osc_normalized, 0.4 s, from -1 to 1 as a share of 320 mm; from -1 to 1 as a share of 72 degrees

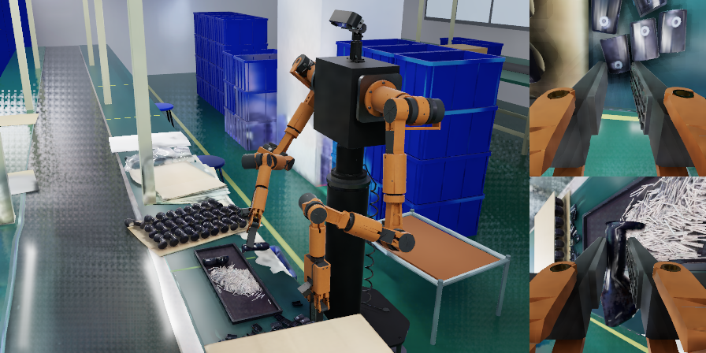R 456 193 113, 42 66 -62, -1 -68 -73, 16. L 366 512 15, -3 0 -100, 10 -100 0, 20. Camera 940 1679 915, -32 -88 -34, -94 34 0

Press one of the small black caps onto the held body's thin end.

[0.000, 0.000, 0.000, 0.000, 0.000, 0.000, 1.00, -0.013, -0.082, 0.214, 0.001, 0.005, 0.002, 1.00]
